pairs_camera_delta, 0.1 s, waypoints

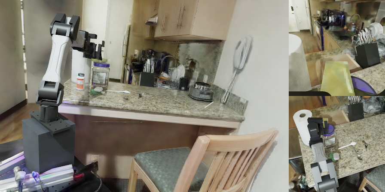R -339 -263 1218, 26 -6 96, 95 18 -25, 74. Camera 351, 15 -95 -29

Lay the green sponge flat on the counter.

position x=+0 y=+10 z=-1 rotation rx=-0.4 ry=-1.1 rz=+1.6
